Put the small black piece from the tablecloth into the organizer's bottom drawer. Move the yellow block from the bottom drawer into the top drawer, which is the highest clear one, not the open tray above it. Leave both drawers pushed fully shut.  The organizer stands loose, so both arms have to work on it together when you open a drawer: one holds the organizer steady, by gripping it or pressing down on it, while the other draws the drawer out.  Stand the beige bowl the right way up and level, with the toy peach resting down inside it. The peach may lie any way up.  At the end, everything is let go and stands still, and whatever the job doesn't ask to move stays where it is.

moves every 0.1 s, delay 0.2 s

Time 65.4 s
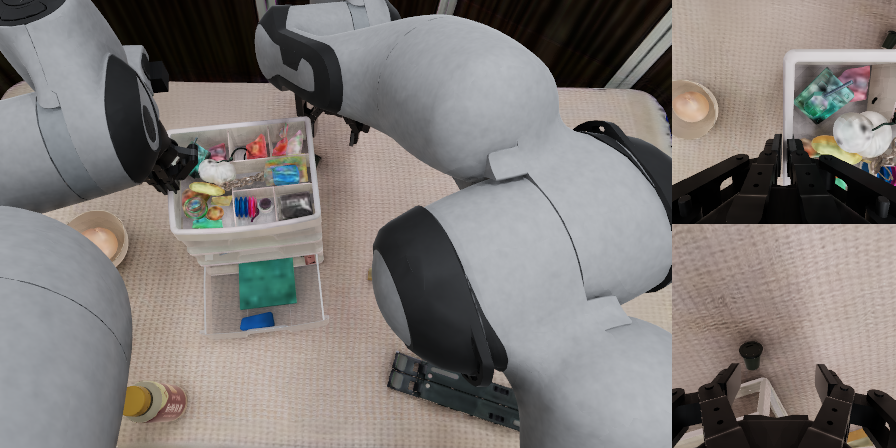C568 R499690368495597478596499474064e535578277 L442655326500600500599500512005e467548218

R485507501496500502500
R489505499496500502500
R489504498496500502500
R490504497496500502500
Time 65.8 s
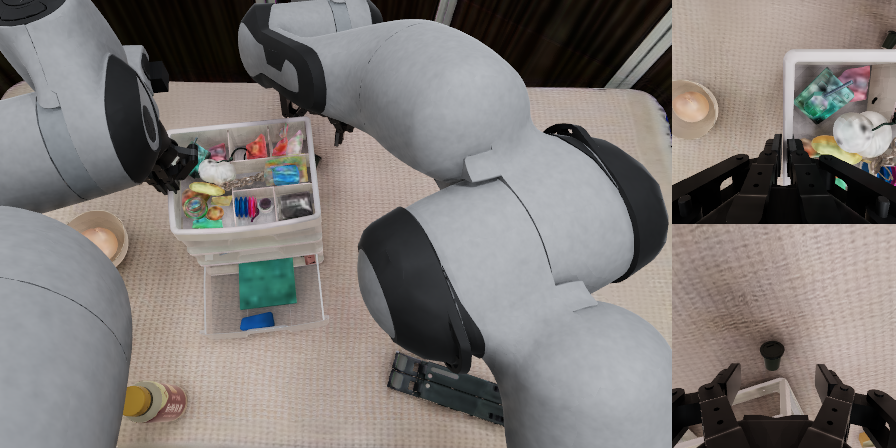C568 R494692369495597476596499473064e533582279 L442655326500600500599500512005e467548218

R491505498497500502500
R494504499
R496503500
hold
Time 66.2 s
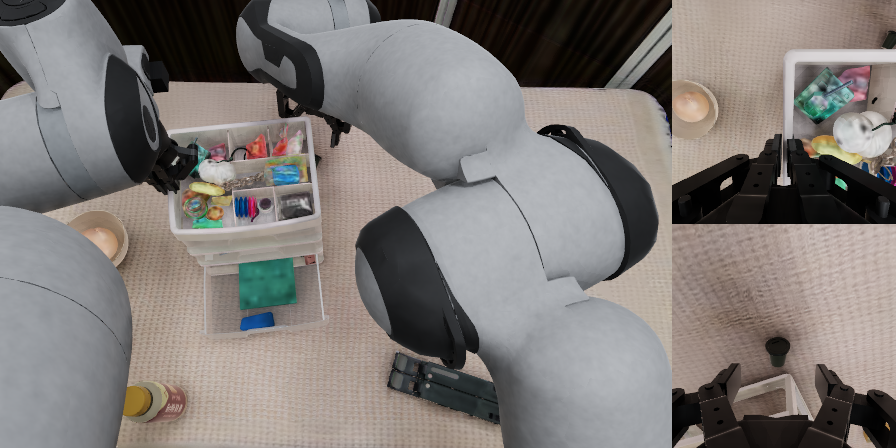C568 R492692368493596473596499472064e532584280 L442655326500600500599500512005e467548218

hold
R502498500
R502498500
R502499499
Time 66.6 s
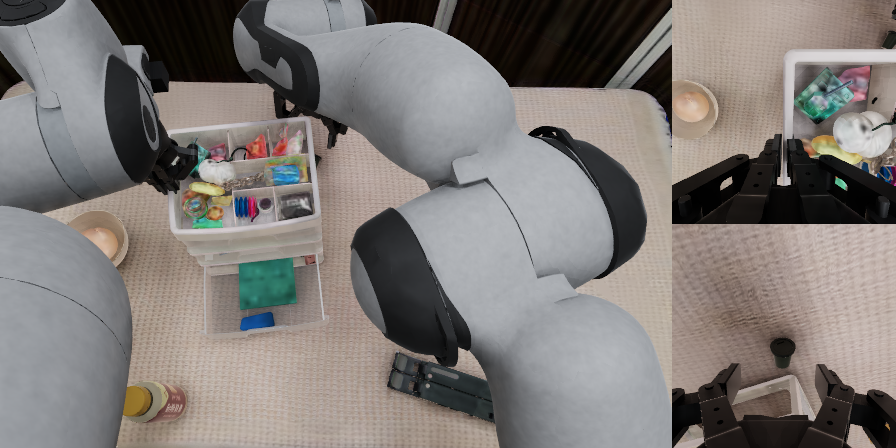C568 R490693368493596473596500473064e531586281 L442655326500600500599500512005e467548218

R502499499
R501499498
R500499498
R500499498
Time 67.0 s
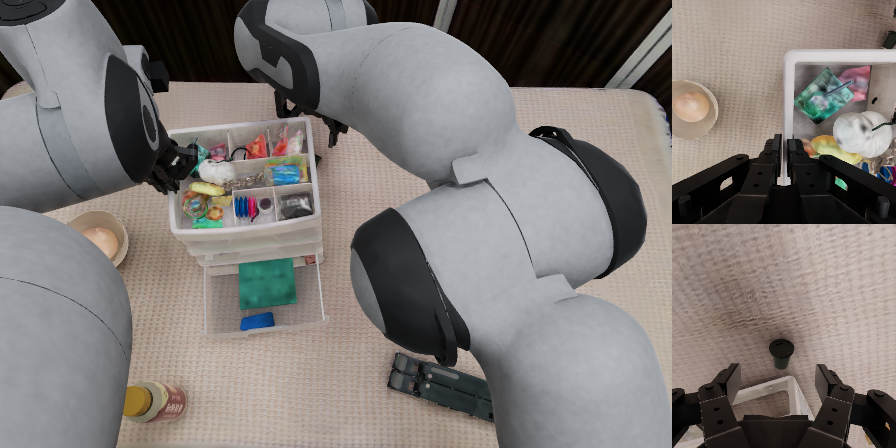C568 R491693369493596473596500473064e531586281 L442655326500600500599500512005e467548218

R500499498
R500499498
R500499498
R500499498
R500499498
R501499498
R501499498
R500510495
R500520493
R500528492499500500500
R498532494
R497532497
R495532500
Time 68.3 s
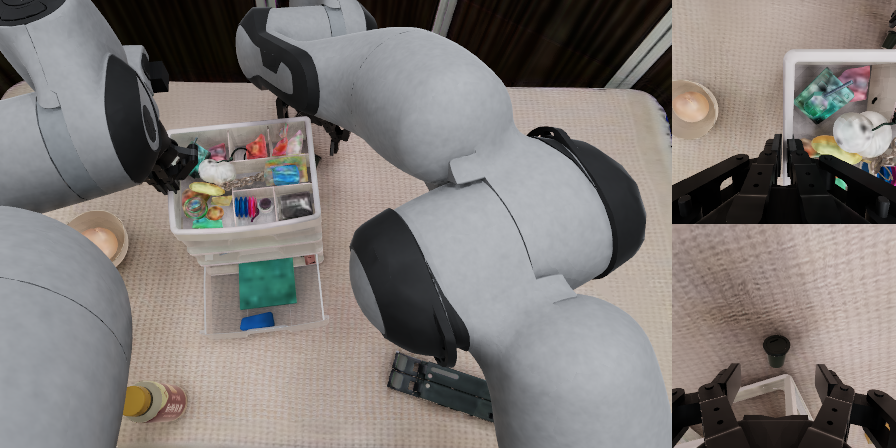C568 R492696365494595470596498473064e531586281 L442655326500600500599500512005e467548218

R495530501
R494528502503500502500
R495521503503500502500
R495515505503500502500
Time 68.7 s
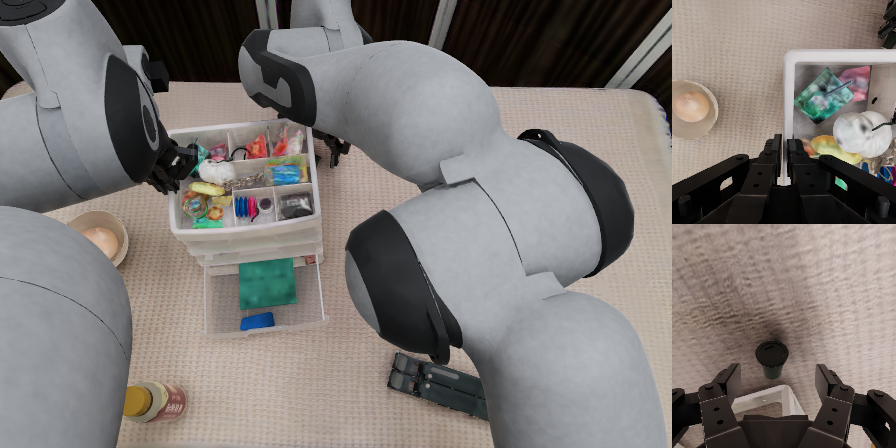C568 R492703363494595469596498474064e530588281 L442655326500600500599500512005e467548218

R496510506
R495507507
R496507507
R496507507
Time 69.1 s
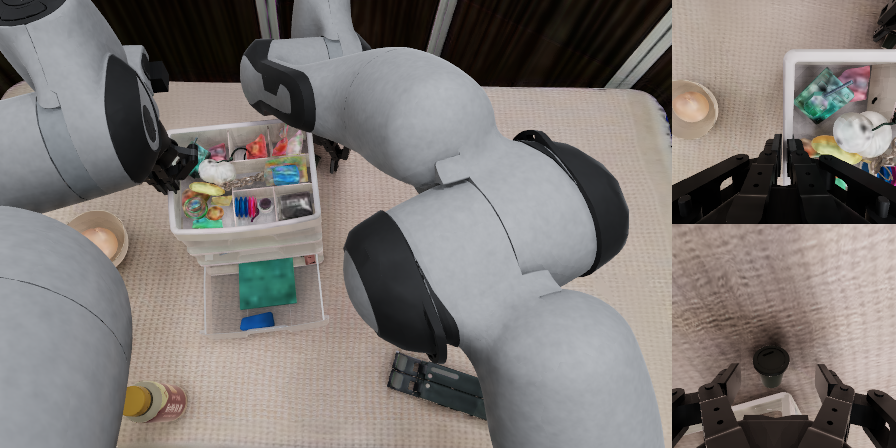C568 R491706362494595470596498474064e530588282 L442655326500600500599500512005e467548218

R496507505
R498506504
R499504502
R500502502
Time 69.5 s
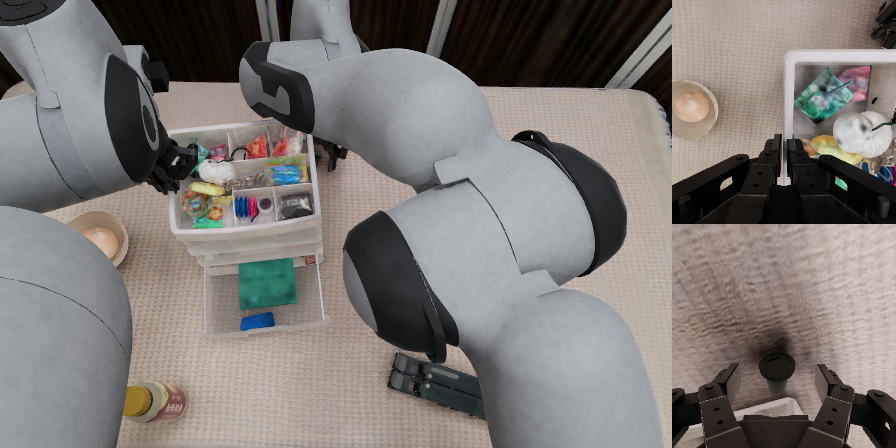C568 R490707363493596472596500474064e530589282 L442655326500600500599500512005e467548218

R501500502
R500499502
R500498502
R499498501
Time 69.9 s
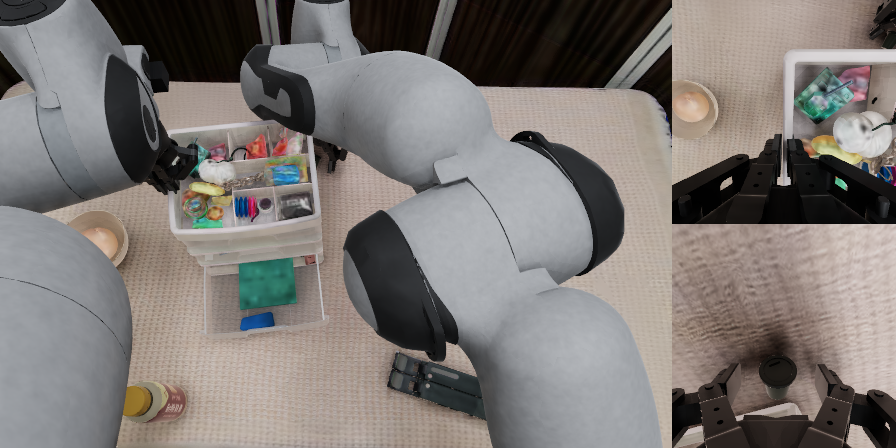C568 R490708364492596472596500473064e530589282 L442655326500600500599500512005e467548218

R499498501
R499499501
hold
hold
hold
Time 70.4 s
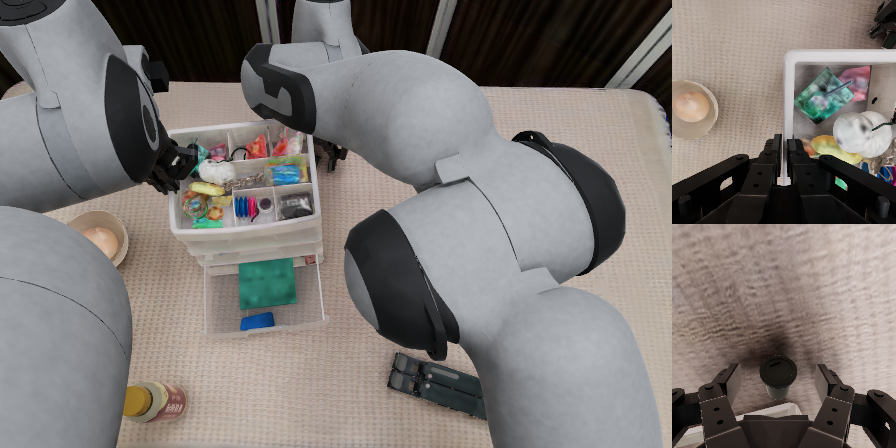C568 R490708364492596472596500473064e530589282 L442655326500600500599500512005e467548218

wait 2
R500500499499500499460
R500500499499500499460
R500500499499500499460
R500501499499500499460
R499503498499500499461
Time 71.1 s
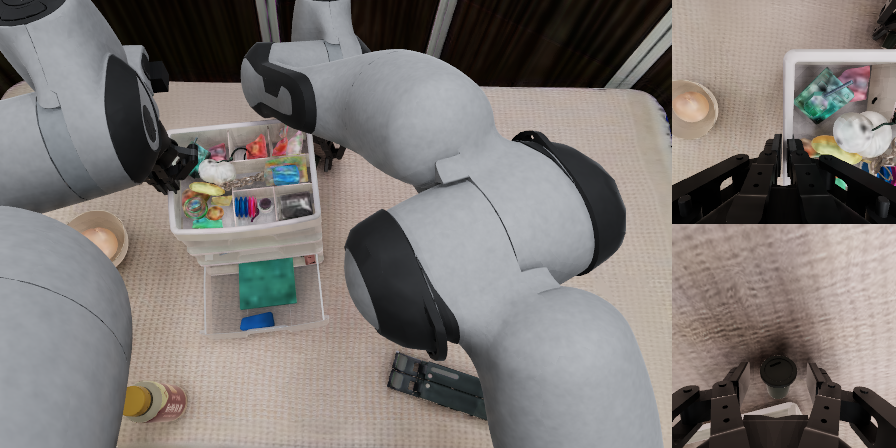C568 R490707364492596472596500474044e530589282 L442655326500600500599500512005e467548218

R498504498500500500470
R499504498499500500473
R499504498499501500473
R499504498499501499473
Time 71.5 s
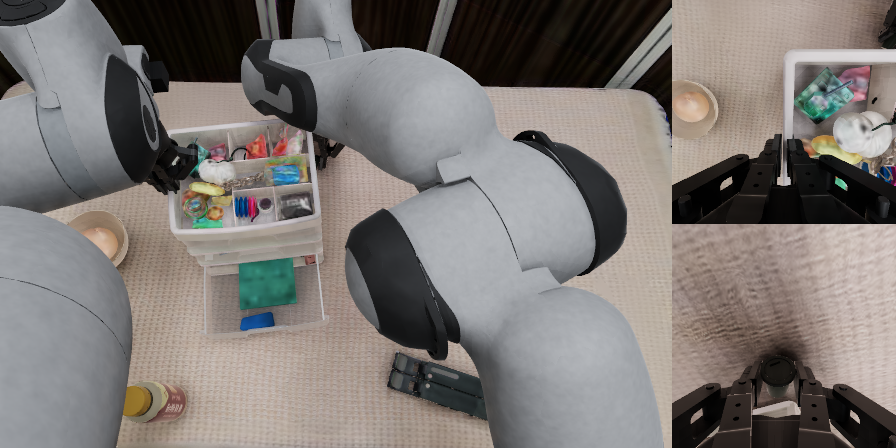C568 R491707365492596472596500474027e531589282 L442655326500600500599500512005e467548218

R499504498
R499504498
R499504498
R499504498
R501490502
R503477506
R517464508501501499490
R531453511503501499490
R555451505505500498490
R573451497507499497490
R574459475508496497490
